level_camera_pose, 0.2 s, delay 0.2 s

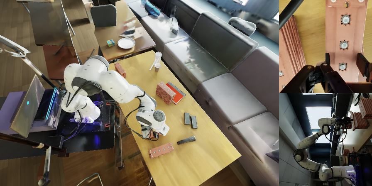R 121 1004 269, 1 100 0, -14 0 99, 50. Camera 1173, 1 84 54, 100 -1 0
R530751317501600500486500599050

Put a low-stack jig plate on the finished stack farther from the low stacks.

R540752299499600500472500596009
